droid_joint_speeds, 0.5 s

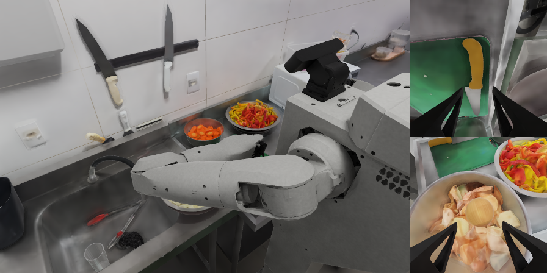R joints 39 -63 -37 94 -20 -3 82, 385 -577 373, 23 60 -76, 94 -35 0, 88. L joints 68 32 -101 -123 -36 4 88, 336 -13 291, 13 8 -99, 4 100 9, 56. Camera -194 569 1140, 64 -45 -62, -58 -81 -1

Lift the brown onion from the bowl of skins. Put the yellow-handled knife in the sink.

[-0.07, -0.02, 0.23, 0.03, 0.01, 0.00, -0.18, 0.00, -0.20, 0.02, 0.04, 0.12, -0.17, -0.11, -0.03, 0.38]
